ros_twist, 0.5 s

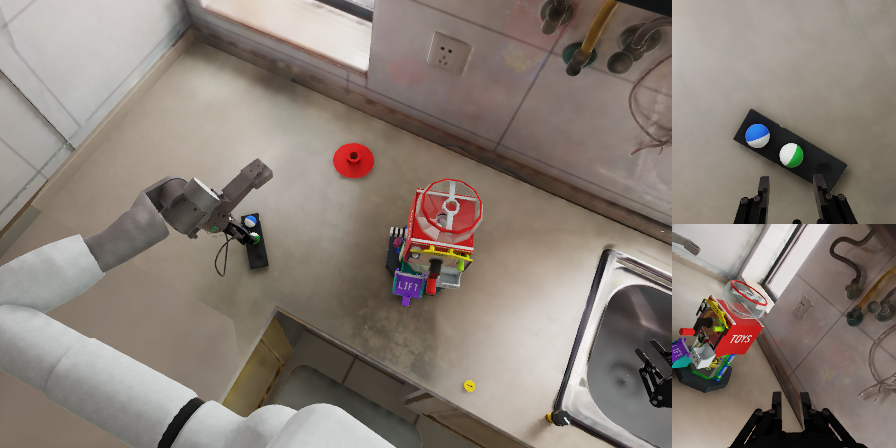R 411 -339 326, 56 83 -8, 71 -42 56, 16. L 353 400 73, 26 -8 -96, -26 -96 1, 41. Camera 99 26 1024, 36 19 -91, 47 -88 0

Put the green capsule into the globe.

right_twist: {linear: {x: 0.000, y: 0.000, z: 0.000}, angular: {x: 0.00, y: 0.00, z: 0.00}}
right_gripper: {position: 0.016}
left_twist: {linear: {x: 0.008, y: -0.003, z: -0.023}, angular: {x: 0.00, y: 0.00, z: 0.00}}
left_gripper: {position: 0.042}
